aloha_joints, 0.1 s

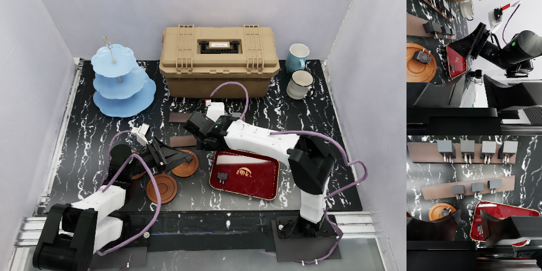R joints 55 109 83 -45 29 52, 290 -7 82, 57 -6 -82, -7 -100 3, 52. L joints -13 65 9 47 48 -73, 212 98 154, 47 -88 -10, -12 -17 98, 49. Camera -164 50 946, 49 -3 -87, -5 -100 0
[-0.224, 1.138, 0.164, 0.817, 0.845, -1.275, 0.54, 0.961, 1.903, 1.443, -0.782, 0.514, 0.914, 0.57]

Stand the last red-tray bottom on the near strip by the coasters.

[-0.241, 0.964, 0.192, 0.456, 0.730, -1.080, 0.54, 1.045, 1.767, 1.301, -0.816, 0.562, 1.082, 0.58]
